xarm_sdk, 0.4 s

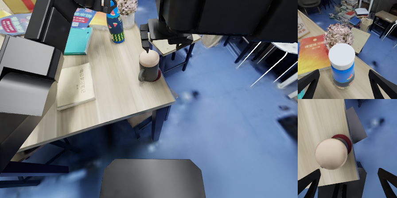R 584 -18 157, 26 6 -97, 15 -99 -2, 99. L 809 200 193, 78 -39 -49, -44 -90 1, 85. Base. Camera 217 26 457, 49 0 -87, 1 -100 0
right.set_servo_cartesian([584.4, -18.3, 157.1, -179.0, -15.1, 8.5])
right.set_gripper_position(843)
left.set_servo_cartesian([808.8, 200.2, 193.1, 178.3, -60.6, -24.4])
left.set_gripper_position(720)
base.move(0.0, 0.0, 0.0)

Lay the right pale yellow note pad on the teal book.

right.set_servo_cartesian([582.6, -29.9, 157.3, -179.1, -15.1, 7.7])
right.set_gripper_position(704)
left.set_servo_cartesian([779.0, 210.6, 209.3, 175.6, -58.0, -20.7])
left.set_gripper_position(598)
base.move(0.0, 0.0, 0.2)
